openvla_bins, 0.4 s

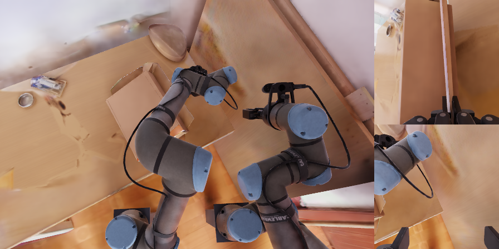R 251 -47 850, -5 -15 99, 100 -6 4, 88. L -63 -139 1208, -79 20 58, 57 -11 81, 5. Camera 1265, 3 -31 -95

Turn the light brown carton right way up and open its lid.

128 128 128 128 128 128 255 113 129 109 135 140 124 0
